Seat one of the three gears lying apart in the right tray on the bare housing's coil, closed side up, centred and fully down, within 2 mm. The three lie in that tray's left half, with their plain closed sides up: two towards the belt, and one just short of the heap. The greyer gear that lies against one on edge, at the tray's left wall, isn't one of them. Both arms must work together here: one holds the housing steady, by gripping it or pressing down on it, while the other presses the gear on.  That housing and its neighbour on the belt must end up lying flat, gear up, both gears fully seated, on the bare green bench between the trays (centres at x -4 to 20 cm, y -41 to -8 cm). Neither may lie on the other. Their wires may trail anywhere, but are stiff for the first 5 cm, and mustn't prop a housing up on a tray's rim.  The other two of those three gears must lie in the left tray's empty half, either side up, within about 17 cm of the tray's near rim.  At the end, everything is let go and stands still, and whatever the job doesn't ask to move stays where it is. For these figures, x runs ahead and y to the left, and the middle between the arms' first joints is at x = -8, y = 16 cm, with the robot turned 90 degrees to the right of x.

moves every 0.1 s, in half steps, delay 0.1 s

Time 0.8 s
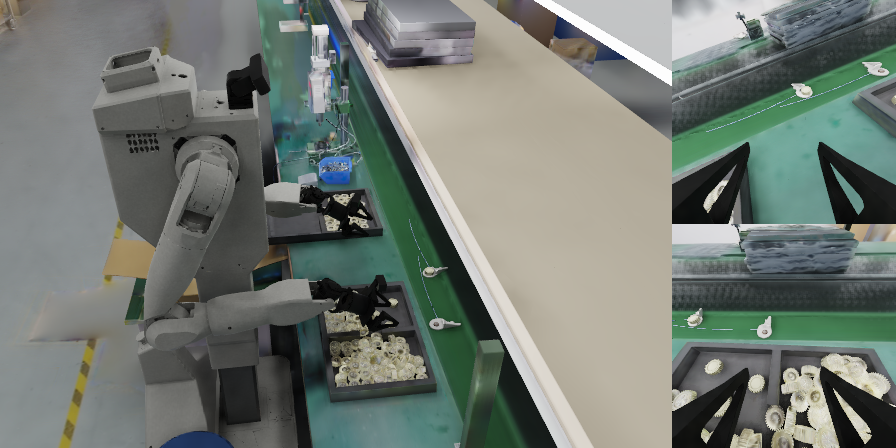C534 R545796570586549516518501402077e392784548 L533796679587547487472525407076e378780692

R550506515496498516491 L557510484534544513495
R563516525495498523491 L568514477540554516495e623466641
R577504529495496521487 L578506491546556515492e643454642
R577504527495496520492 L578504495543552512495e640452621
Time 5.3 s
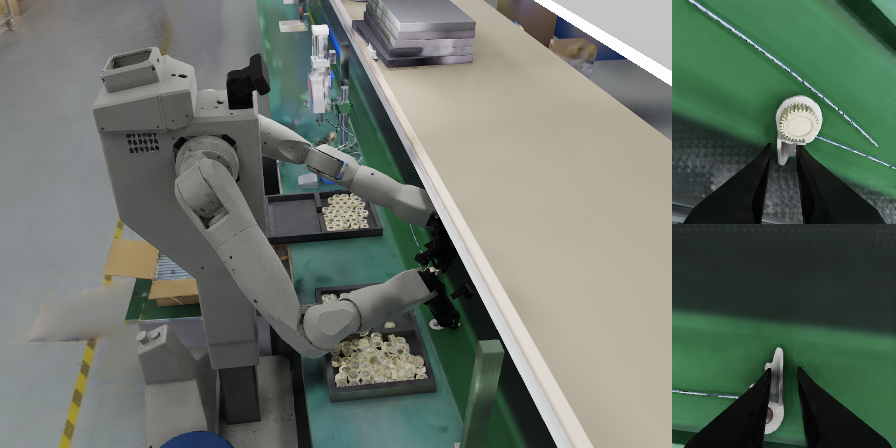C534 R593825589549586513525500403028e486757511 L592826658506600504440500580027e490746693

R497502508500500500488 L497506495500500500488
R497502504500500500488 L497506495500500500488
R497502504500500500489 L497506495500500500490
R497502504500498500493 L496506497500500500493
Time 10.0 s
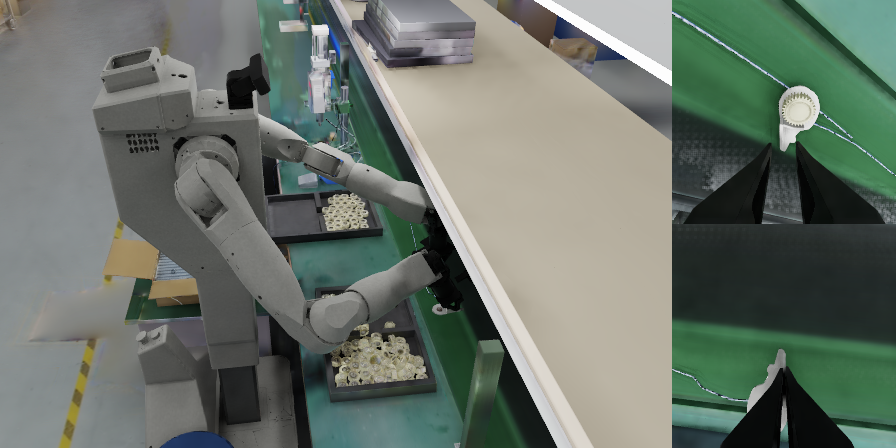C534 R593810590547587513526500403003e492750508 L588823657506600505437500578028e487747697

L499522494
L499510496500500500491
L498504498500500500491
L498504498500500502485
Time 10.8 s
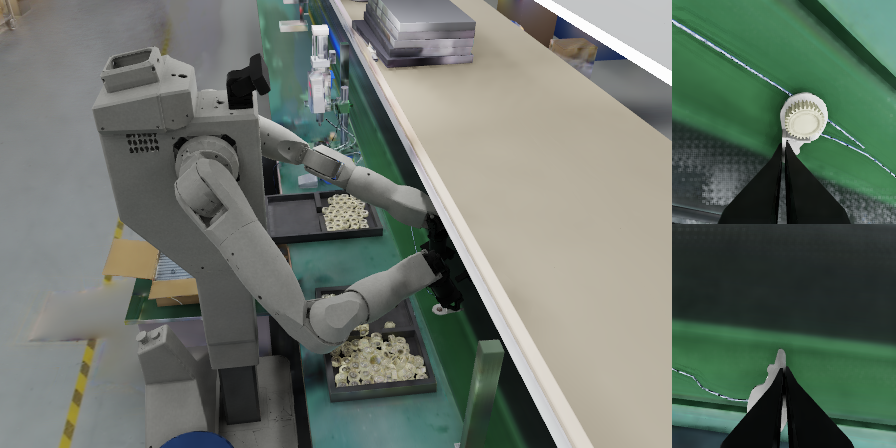C534 R593810590547587513526500403003e492750508 L588826657506600505437500578003e487748695

L496504499
L498490500
L498478498
L500462500
L504450503
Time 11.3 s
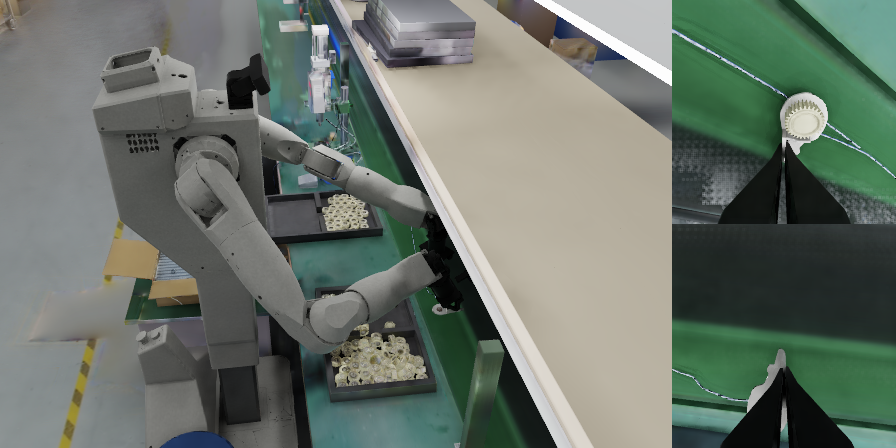C534 R593810590547587513526500403003e492750508 L586825656504600505437499578003e487748696

L506454503
L512458504
L510474503
L508484501
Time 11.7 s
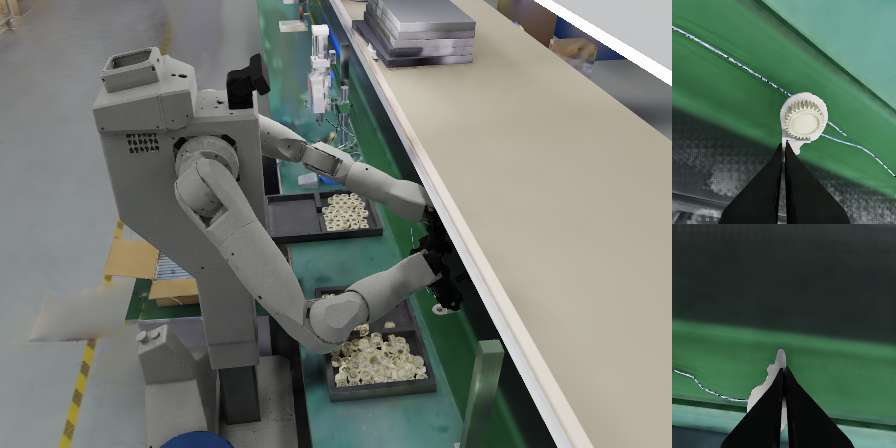C534 R593810590547587513526500403003e492750508 L586819656504600505438498578003e487747699

L506490501
L504492501
L504492501
L504492501
L504494501
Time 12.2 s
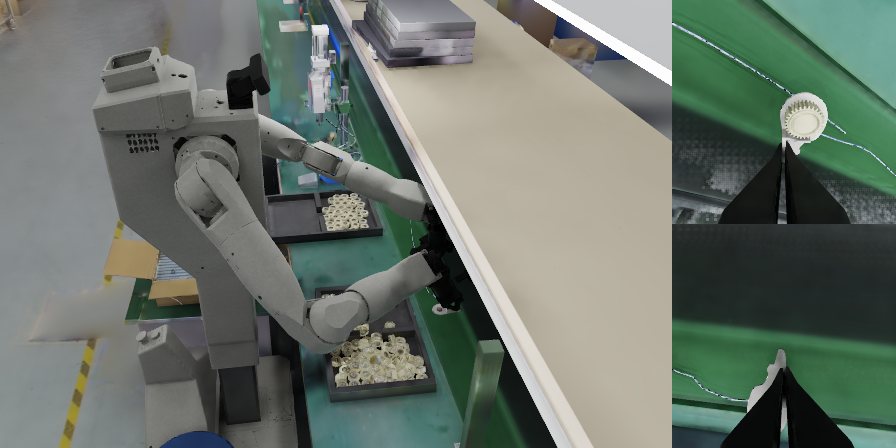C534 R593810590547587513526500403003e492750508 L586818656505600505437499578003e487746699

L504496503
hold
hold
hold
R487500518500492498500 L487500508500494500498
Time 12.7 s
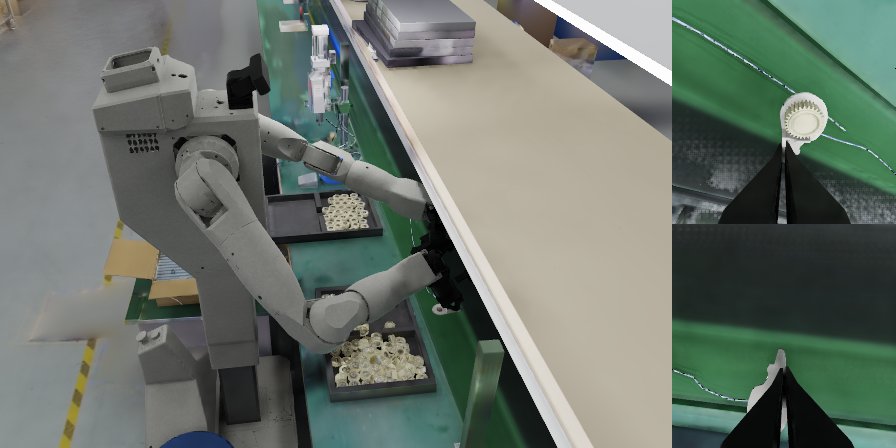C534 R593810590547587513526500403003e492750508 L587818656505600505437499578003e487746700

R475500537500484498500 L476498515500488500498
R454498570500472500500 L457498530500478502498
R443494589500464500500e520480503 L442504540500472502498
R432488607502456498500e528474504 L422506551500466502498
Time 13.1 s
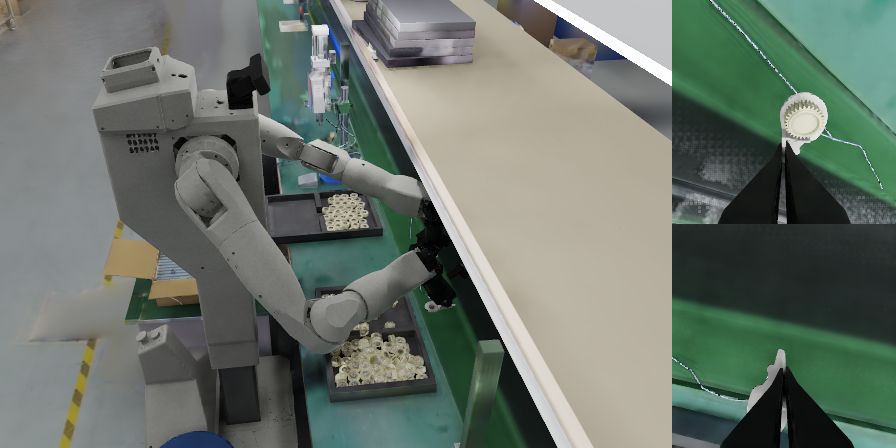C534 R584813601543588520541500409003e493749508 L581815660505600505427500568003e482748706

R429480613503450496500 L413504558502460502498
R426476605501452494500 L406502563502456502498
R414484603501452496500 L406500563500456500498
R397490600502450498500e533472513 L407500559500458500498e426494580
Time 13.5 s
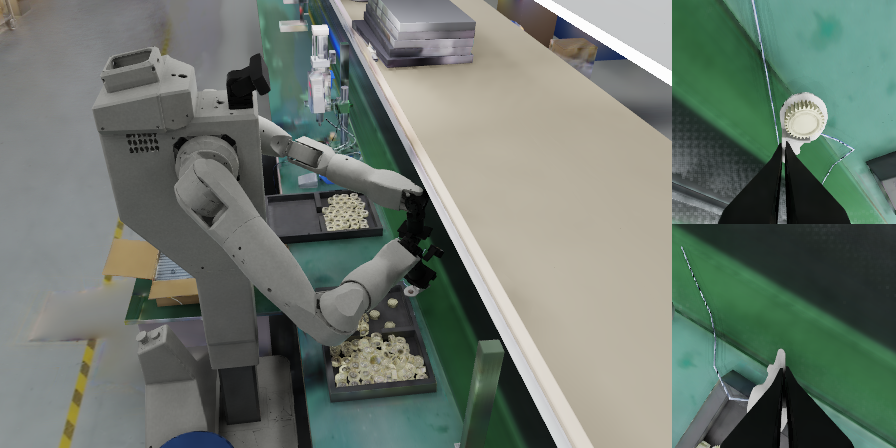C534 R571810619536587533567500426003e497745509 L567814670503600507411500546003e471750718

R392492594502450498500e538464514 L406504561502458502498e430486577
R393484582503450496500 L421504555502464502498
R402474577503452494500 L436502549500468500498
R390482575503452496500 L449520533500480500498
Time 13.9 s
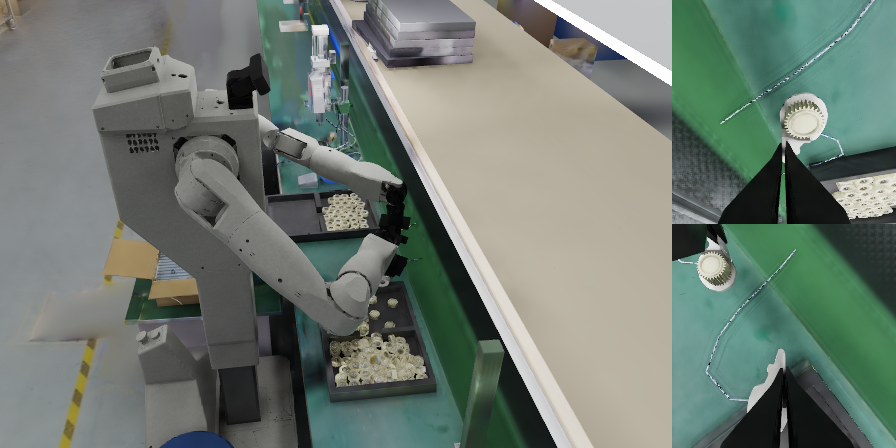C534 R547812636522587544589501454003e502741512 L551813681501600508402500519003e458749731

R379492571502450498500 L459536518500490502498
R379492569502450498500e529484538 L477542507e489498508
R385492568502452498500 L488542500e498498502
R415500558503462496500 L498526502
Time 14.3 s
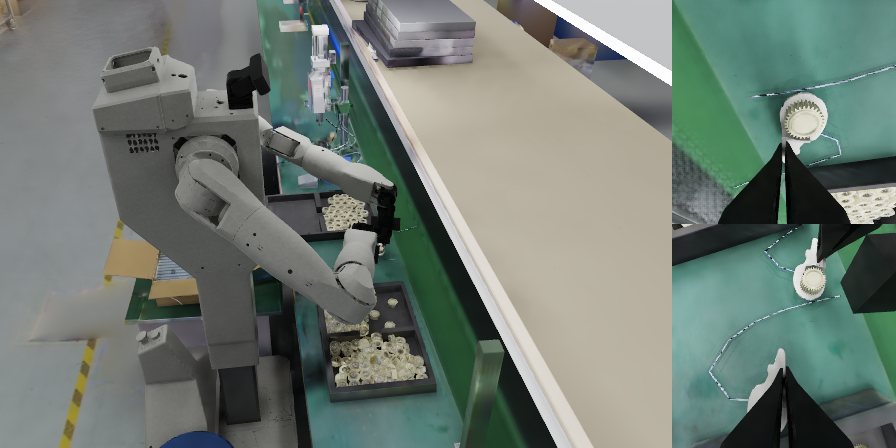C534 R519812649503587548600502491003e507738518 L542821683499600507401498512003e452750735

R436510551503472496500 L507512505
R459532531502486498500e488534527 L504512501
R475548517e472550514 L498518498
R486554502 L499514496
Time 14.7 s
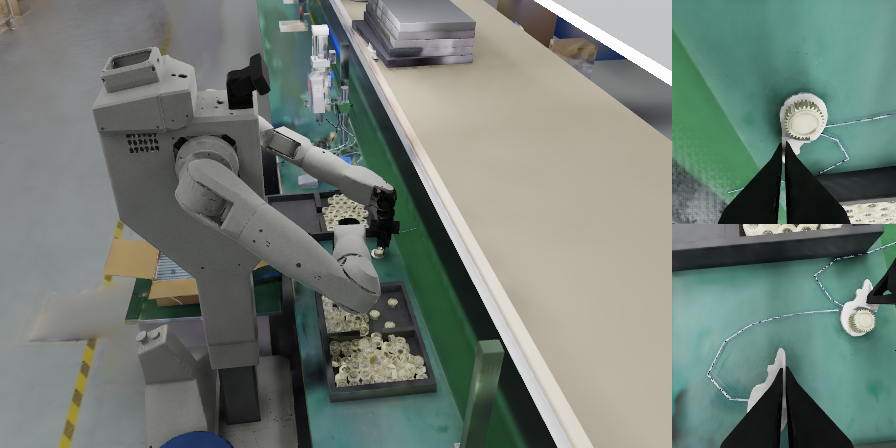C534 R512815658499586551600499503003e509740525 L544822684500600507401500511003e452750735

R486550496 L499508496
R496528501 L498504498
R505512509e481526503 L498504498
R501510504500500498523e482524501 L498504498502502500523
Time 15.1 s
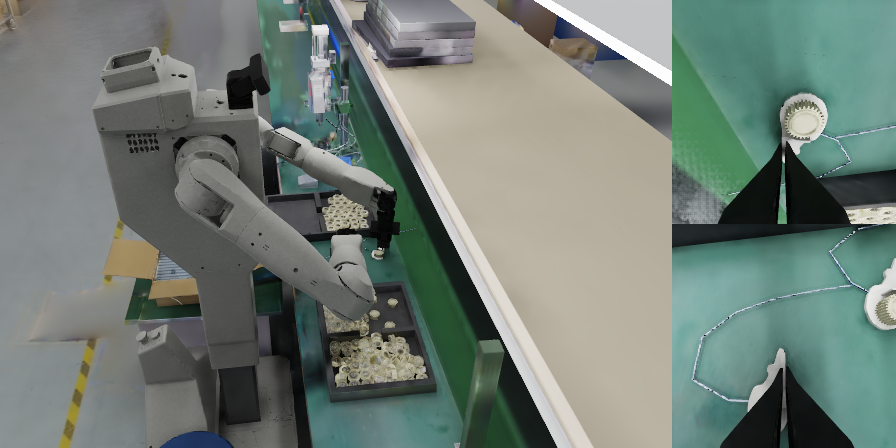C534 R510822657498587550600501503003e506745525 L544823684500600507401499511003e452750734

R492512499500500500523 L498504498502502500523e506492503
R484512496498498502515 L500502498500500500516e505492505
R494504499
R494504499
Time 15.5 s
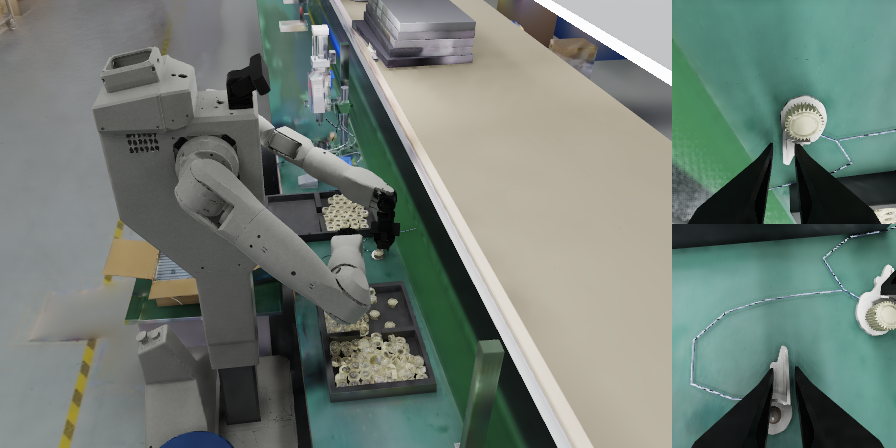C534 R511822657499586551600499503024e504747525 L544823683500600507401499512025e453749734

R494504499
R496504499
R496504499
R496502499
R496502497
R498502498
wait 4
R499480496502508500500 L500478498488496498500
R499460494502516500500 L498456498474492498500
R504434484504526501500 L492434501462488497495
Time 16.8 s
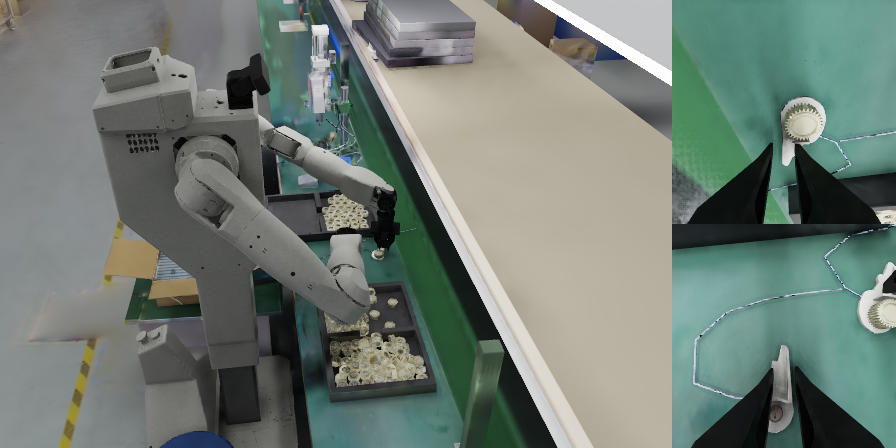C534 R509821657500587550600500501024e503748524 L544822683500600502400500509025e451749736

R520416477505532497500 L482426497456486496495
R536430449507536497500 L458450486456488498493
R524470459504522499500e492484456 L449486487472492500500
R529490439500524500500e496472447 L434506478473494502500
